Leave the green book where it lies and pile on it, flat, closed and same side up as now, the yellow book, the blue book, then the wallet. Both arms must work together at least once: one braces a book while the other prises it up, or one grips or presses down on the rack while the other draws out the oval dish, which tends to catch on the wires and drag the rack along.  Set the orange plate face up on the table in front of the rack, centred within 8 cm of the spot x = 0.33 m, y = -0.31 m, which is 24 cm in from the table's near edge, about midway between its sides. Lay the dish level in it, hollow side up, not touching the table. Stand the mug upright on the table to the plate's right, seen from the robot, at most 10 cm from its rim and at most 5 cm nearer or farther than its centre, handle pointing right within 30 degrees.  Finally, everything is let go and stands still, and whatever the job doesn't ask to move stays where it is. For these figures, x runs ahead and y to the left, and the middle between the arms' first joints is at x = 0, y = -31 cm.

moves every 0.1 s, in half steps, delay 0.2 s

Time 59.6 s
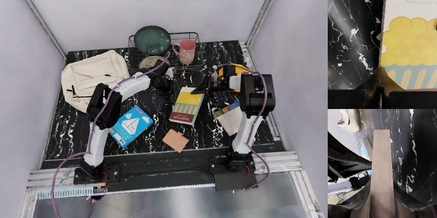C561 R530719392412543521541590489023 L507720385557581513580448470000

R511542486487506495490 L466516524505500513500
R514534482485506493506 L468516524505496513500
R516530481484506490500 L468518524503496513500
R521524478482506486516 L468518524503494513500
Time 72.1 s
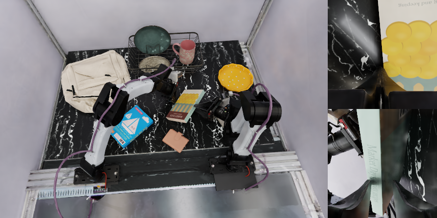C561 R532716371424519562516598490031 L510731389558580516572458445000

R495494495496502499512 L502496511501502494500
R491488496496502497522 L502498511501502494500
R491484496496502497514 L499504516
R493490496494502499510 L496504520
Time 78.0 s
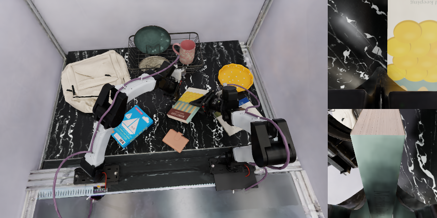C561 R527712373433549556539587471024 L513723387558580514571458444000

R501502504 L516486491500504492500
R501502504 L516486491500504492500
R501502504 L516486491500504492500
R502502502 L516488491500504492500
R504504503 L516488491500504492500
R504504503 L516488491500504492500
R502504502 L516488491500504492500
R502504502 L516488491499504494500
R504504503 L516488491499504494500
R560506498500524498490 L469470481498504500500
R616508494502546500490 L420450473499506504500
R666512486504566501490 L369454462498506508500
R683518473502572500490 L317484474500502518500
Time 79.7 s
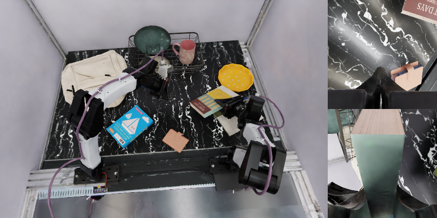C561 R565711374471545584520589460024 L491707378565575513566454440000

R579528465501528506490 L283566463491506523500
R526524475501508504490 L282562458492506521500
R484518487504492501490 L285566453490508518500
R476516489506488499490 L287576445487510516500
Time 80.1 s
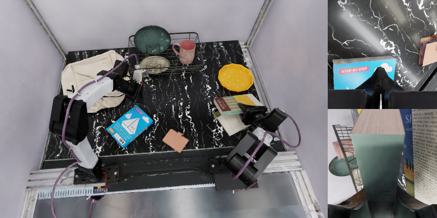C561 R586714369493546588505589454024 L466710376562577514568455442000

R478524489504490499490 L326598441483510511500
R480530490504492499490 L365614441482512508500
R480534490504492499490 L419620446482514508500
R482536490504492499490 L453622453480514508500
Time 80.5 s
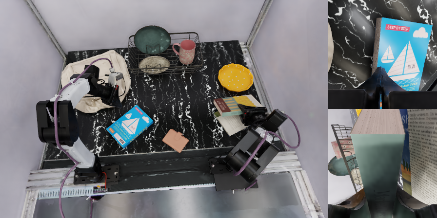C561 R585716369492546588505589454024 L437714374561577519570458442000

R484532490507492497490 L465602462480510508500
R483526492507492495490 L465580470482506508500
R482518490505494495490 L467564473483502511500
R482516486499496496490 L467560471481502510500
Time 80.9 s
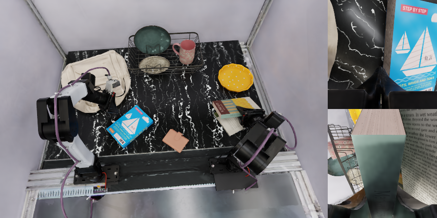C561 R585720369490545589505589455023 L435722371563576514566457439000

R483512482492496498515 L468560467480502510500
R486508481486498497515 L467558464478500510500
R487506475482498498524 L471554465478500510500
R490508471478498497512 L474544470481500510500
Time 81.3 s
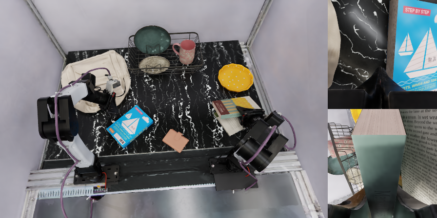C561 R585720369491545589507589455030 L435723372563576515566457438000

R489518463473498501514 L482526480488500510500
R488528452469500504508 L488512487492500507500
R487538444469500504506 L495502493
R490542439471500504500 L497500495
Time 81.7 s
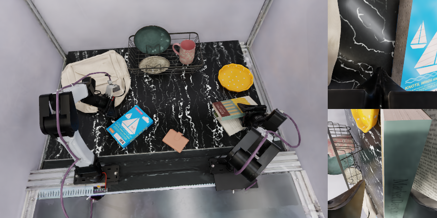C561 R585717368491549587511587452051 L432729368561579509567455441000

R492544433474500505500
R488542430476498505500
R484526429483496505500
R480508430489492504500
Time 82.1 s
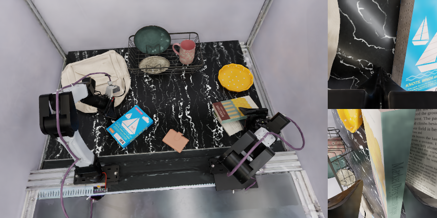C561 R587720362494557582509582443055 L431730367560580508568455441000

R477484436493490505500
R468470438494488509500
R457482452493486513500
R450500465492486517500
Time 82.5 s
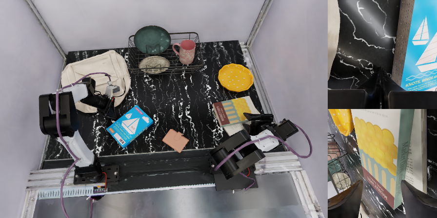C561 R591718354499560580511580440055 L431730367559580508568455441000

R446516476494488519500
R451518481494492517500
R460516485497494516500
R464514488497494514500
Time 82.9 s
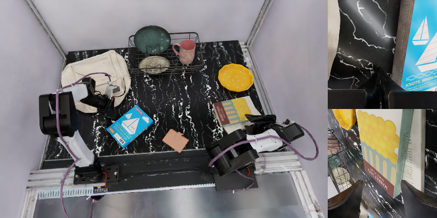C561 R591714351497561579513579440055 L431730367559580508568455441000

R468516489497496514500
R473514490496498511500
R479514492496500509500
R487510495497500505500
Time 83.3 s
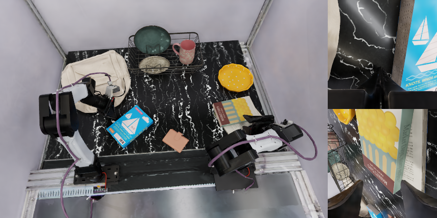C561 R588715350493561579512579440055 L431730367559580508568455441000

R495506497
hold
hold
hold
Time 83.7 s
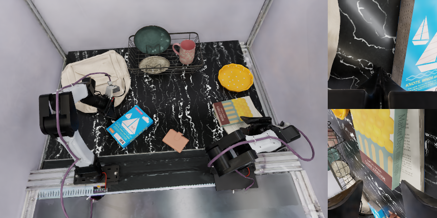C561 R585716349491562578510579439055 L431730367559580508568455441000

R450480496485486501490 L503500505
R400460491471470504490 L507498508
R352452485463462502483 L507498508
R341452479459466500490 L510498510
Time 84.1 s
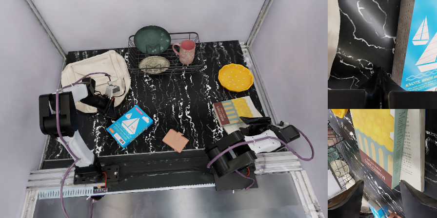C561 R582716349487563576513577438049 L431729367559580508568455442000

R342476473459484500486 L508500510
R350490475460498498492 L508500512
R366496488469514491488 L506498511
R377492511482528486493 L506498511
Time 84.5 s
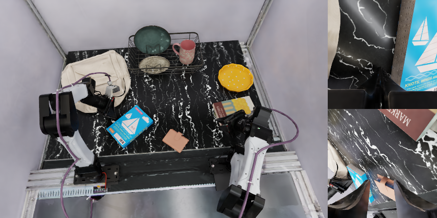C561 R552709344464573558541568439032 L431730367560580508568454443000

R371482538502536488489 L504496511
R359474558516538493493 L503496513
R347468568528536504489 L504496511
R330460569536530516493 L504498509
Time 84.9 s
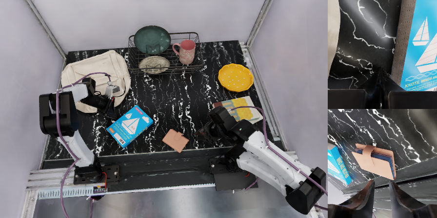C561 R528714332465587535559549436019 L431730367560580507569454443000

R316458559539520527491 L505498503
R306462547540512533495 L506500501
R303468542538506541492 L504500501
R300478536537500547500
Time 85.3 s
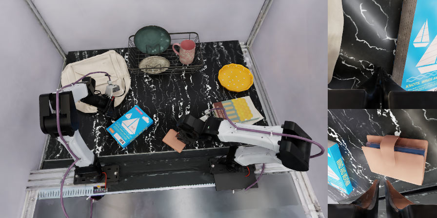C561 R503719334471587540562549439003 L431729368559580508568455443000

R303498532533496556500
R304508528532492564500
R347486527525498556500
R394458527523502548500
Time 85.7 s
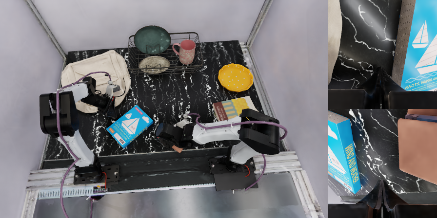C561 R483727334460580544560559446000 L432729368560580508568455442000

R432432524519504537500
R454438523517506528500
R467452520514506519500
R474458519513506515500
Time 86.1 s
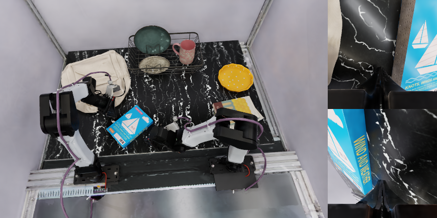C561 R470729335447571546551570451000 L432729368560580508568455442000

R478464516512506513500
R483472513509504508500
R488478508507504506500
R493486505
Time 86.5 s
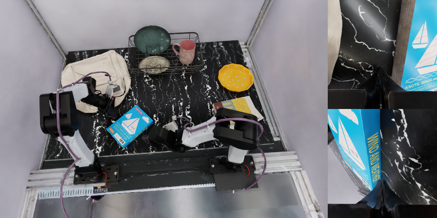C561 R468726336444567550547575453000 L432729368560580508568455442000

R498494502
hold
hold
hold
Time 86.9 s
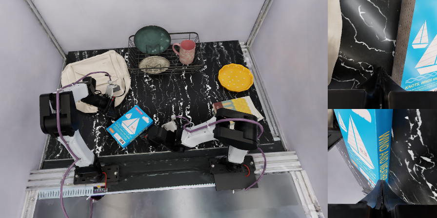C561 R466724337444564552545577454000 L432729368560580508568455442000

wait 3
R502504498
R502504498
R500516500 L504504499500502500500
R497530504498502500500 L511508498500504500500
R492540507 L515512497500506500500
R490548508 L520512494500508500500
R487540514 L520510492500508500500
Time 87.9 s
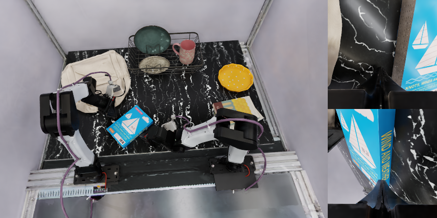C561 R466724337443563553544577454000 L432730369560580508568455442000

R482524517 L519506490500508500500
R481510514 L519506486498508500500
R485508513 L522506484498508500500
R494514509 L522506482498508500500
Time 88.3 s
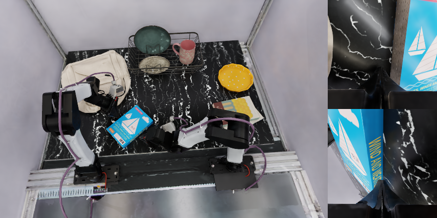C561 R464728338444564552545577454000 L435730369560580506565455439000

R499518506 L525506481498508500500
R501520504 L523506478498508500500
R499518504 L523504478498508500500
R498516510 L519504479498508502500
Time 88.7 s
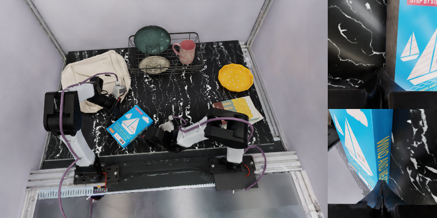C561 R463727339443563553544577454000 L438731368560580504563456436000

R495510515 L514502482498506502500
R489502524 L505500487
R483498531 L498498489
R484498525 L496498491
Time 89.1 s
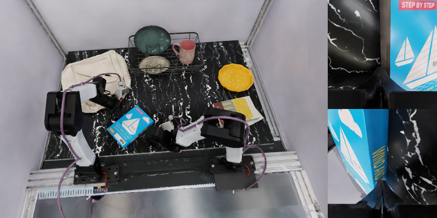C561 R463730341445565552545576453000 L441731367561579502560456434000

R487492524 L496498491
R490486520503506505500 L497500485494502501500
R492484519503506505500 L497498483492500500500
R492484519503506505500 L498498481492500500500
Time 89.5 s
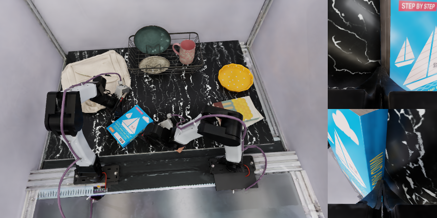C561 R462732342444566550547575453000 L441731369560580504560457433000

R492484519503506507500 L497498483492500500500
R492484519503506507500 L498500481492500500500
R492484517503506507500 L500500482492500500500
R493484515503506507500 L502500482492500500500
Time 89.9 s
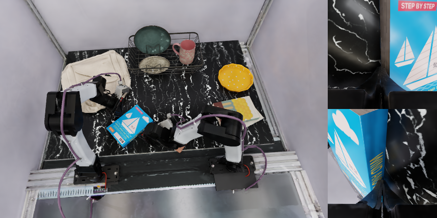C561 R462732342445567550548574453000 L440731369560580504560458432000

R493484513503506507500 L502500482492500500500
R494484511503506507500 L502500482492500500500
R494486511505504505500 L504500482492500500500
R494486511505504505500 L504500482492500498500
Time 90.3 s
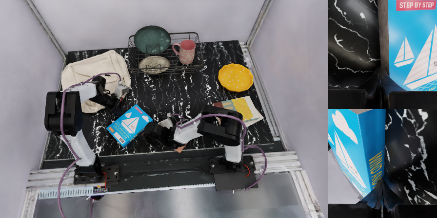C561 R462732343445567550547574453000 L440731369560580504560458432000

R494486509503504505500 L503500484492500498500
R494486509503504505500 L505500485494500499500
R494486509503504505500 L505498485494500499500
R494486509503504505500 L505500485494500499500
R494486509503504505500 L505500485494500499500
R492486509503504505500 L505500485494500499500
R494486509503504505500 L505500485494500499500
R494486509503504505500 L505498485494500499500
R494486509503504505500 L505500485494500499500
R492490511505504507514 L505500487494500499500
R489492512507504508507 L502500488494500499500
R489492514508504510512 L500500490494500499500
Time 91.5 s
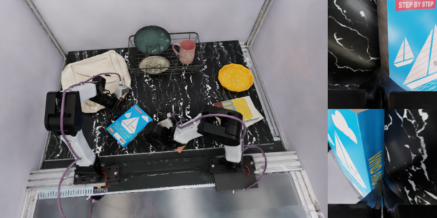C561 R462732343445567550548574453000 L440731369559580504561458432000

R487492514512504513506 L504498491493500496500
R487486512513502515518 L502498492493500494500
R490486510515502515514 L506498491491500492500
R494484507515502515522 L511500486489500492500
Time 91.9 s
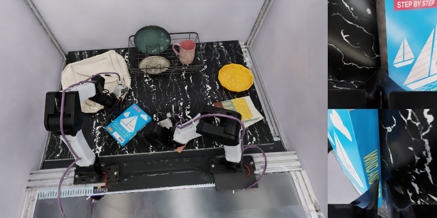C561 R461731344444565552545576454011 L438731370557582505562461432000

R499484504517502516515 L518500481488502489500
R502482502517502518522 L521498478486502489500
R502484500517502516514 L526498475484500487500
R500480502517500516522 L526498475484500487500
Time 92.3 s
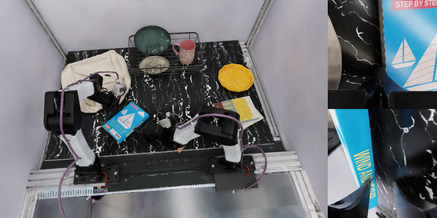C561 R459729345440558555540581458035 L435731372555583507563464431000

R498480502516500513515 L527498471484500487500
R493476503516500513515 L527498471483500484500
R493476503514500513507 L531498470483500484500
R495480503516498512496 L533498468483500484500
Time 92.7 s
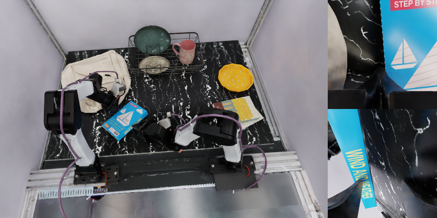C561 R458725347436548560532588463058 L434731373554584508563466430000

R498494498515496507495 L533498470483500484500
R504512493514494501489 L529500479489500485500
R501510486514490501493 L513502507502500492500
R499500485515490505488 L502502521511498498500
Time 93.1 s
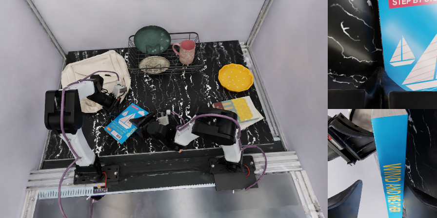C561 R456718351435536566521593469056 L437730367558581499561455435000

R497492485515490507492 L497502524513500499500
R497490485517490508487 L497502524512500501500
R497490483517488508492 L497500522510500500500
R498494481515488505488 L494500519508500500500
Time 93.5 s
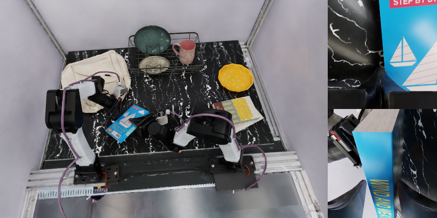C561 R454717353434528569515596475044 L438731367560580498560453436000

R498494479515488505491 L491500514506498501500
R499494477511488504492 L481498510504496501500
R499490475509488504492 L473498511502492502500
R499488475507488504490 L467498509502490502500
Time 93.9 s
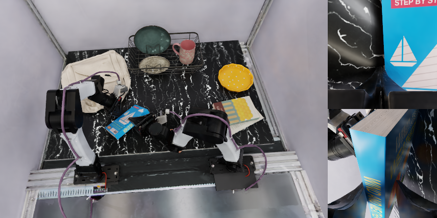C561 R454716354433521571512598482039 L438731369561579501560455434000

R499488475505488503490 L463498511502490502500
R495486474504488503514 L465502509501492504500
R491482474504488501508 L472506508501494506500
R485480472502486500519 L478512508502498509500
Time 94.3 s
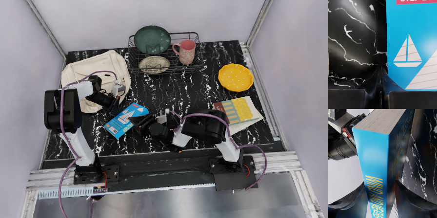C561 R454714355433519572510598484037 L437730369563578503561453437000

R482484470501484496509 L480514510504498509500
R485490466499484494508 L480514508504500509500
R489498463500482492500 L480514508502500509500
R492506461498482489500 L480514508502500509500
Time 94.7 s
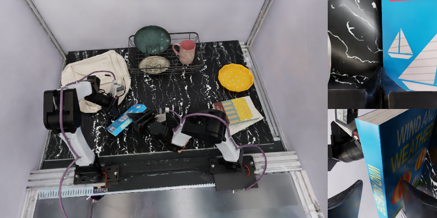C561 R452711356434514574505599486056 L436730369563578503562452437000

R494510460499482487500 L480514508502498509500
R494512460499482487500 L480512508504498509500
R494510460499482487500 L480510510504498509500
R494512462499482487500 L481508510504500509500
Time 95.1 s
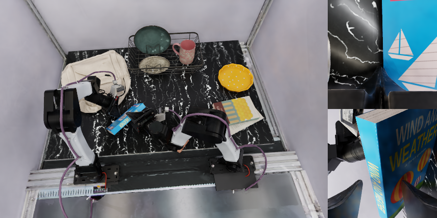C561 R452709357434514574505599486056 L436731369563577502562452438000

R497520467499484487500 L484508509504500509500
R500530471497486487500 L486508507504500509500
R501534478496490489500 L486508507504500509500
R499528484498494491500 L486508507502500509500
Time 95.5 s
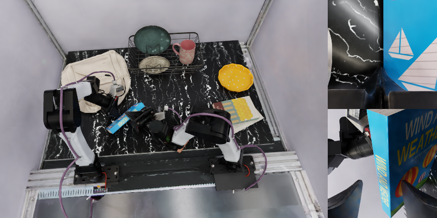C561 R452707355432514572506599487056 L435731369563577503562452438000

R500516492 L489506506503500507500
R500508500 L489506506503500507500
R502506502 L489506506503500507500
R501504504 L489506506503500507500
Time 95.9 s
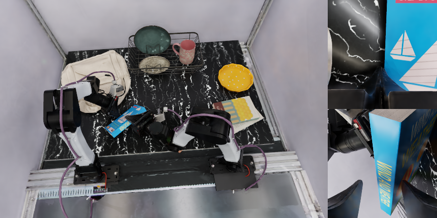C561 R452710352429518569511598486056 L435731369563577503562452438000

R502504502 L489506506503500507500
R502504502 L489506506503500507500
R502504502 L489506506503500507500
R502504502 L489506506503500507500
R502504502 L491506506503500507500
L491506506503500507500
L489506506503500507500
L491506506503500507500
L491506506503500507500
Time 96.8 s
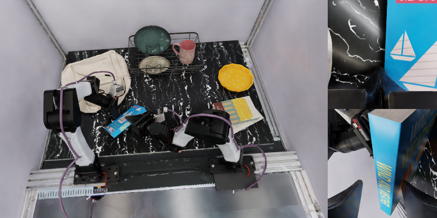C561 R451710352429517569510598486056 L435731369563577503562452438000

L491506506503500507500
R494506509495500495500 L499508504503504507500
R488512516490500490500 L510508502503508507500
R481518521485500485500 L517510497503510507500
R473518523479500483500 L523512497503512507500
R469514530475500483500 L526512493503512507500
